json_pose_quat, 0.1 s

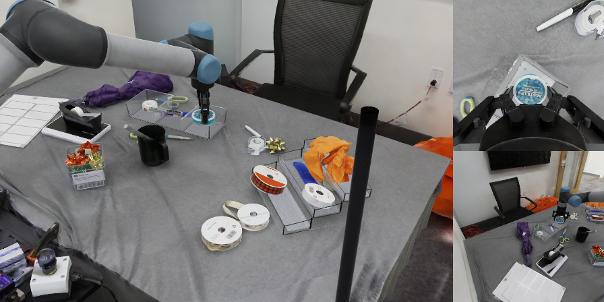R 824 -78 52, 0 0 -100, -73 -69 0, 74. Camera -243 -936 837, 67 48 -56, 58 -81 0
{"arm": {"position": [0.824, -0.078, 0.052], "rotation": [0.002, 0.918, -0.397, 0.000], "gripper": 0.074}}

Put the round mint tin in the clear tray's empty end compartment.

{"arm": {"position": [0.823, -0.078, 0.045], "gripper": 0.034}}
